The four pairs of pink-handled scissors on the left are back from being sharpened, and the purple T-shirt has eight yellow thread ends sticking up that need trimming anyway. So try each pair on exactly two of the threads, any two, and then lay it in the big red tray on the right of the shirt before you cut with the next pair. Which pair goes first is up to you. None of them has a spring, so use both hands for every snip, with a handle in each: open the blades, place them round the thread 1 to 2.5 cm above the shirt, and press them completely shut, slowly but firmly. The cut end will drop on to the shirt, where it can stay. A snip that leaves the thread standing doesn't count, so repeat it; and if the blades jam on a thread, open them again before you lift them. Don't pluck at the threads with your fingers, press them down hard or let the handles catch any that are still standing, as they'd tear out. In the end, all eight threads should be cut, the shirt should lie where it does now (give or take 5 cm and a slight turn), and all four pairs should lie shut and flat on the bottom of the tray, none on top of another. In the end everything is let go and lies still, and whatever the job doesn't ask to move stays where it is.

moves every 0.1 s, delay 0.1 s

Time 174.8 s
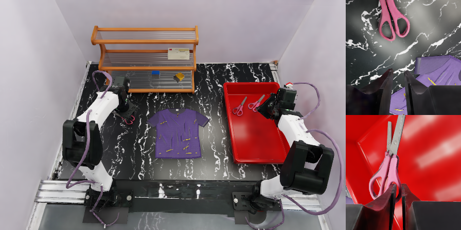C559 R607709387506567574581540456009 L453718380491596527563484576017

R524516529507502499493 L483517511502495503500
R520511523506502500493 L486514510501496503500
R514516518506501500493 L487515509501496503500
R509517514506500499493 L488514510502497503500
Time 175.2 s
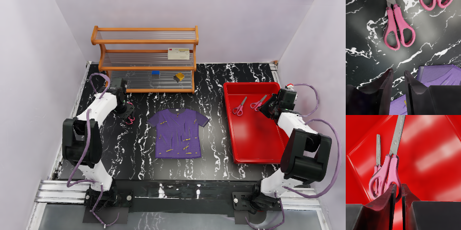C559 R613716392509566574580540454009 L450722380490596527560484579017

R507522512506500500493 L487514509502496503500
R506520508503500500493 L488512508501497503500
R506516507503500500493 L489511508501497503500
R506509508505500500493 L490511508501498503500
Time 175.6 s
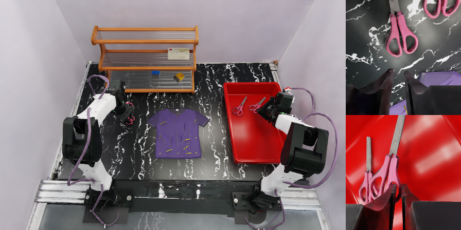C559 R614723394509566575580540455009 L448724381490596526558484580017

R506509508505500500493 L490511507502498503500
R505512505 L490511506501498503500
R504510505 L490510505501498503500
R503508505 L491509506501499503500
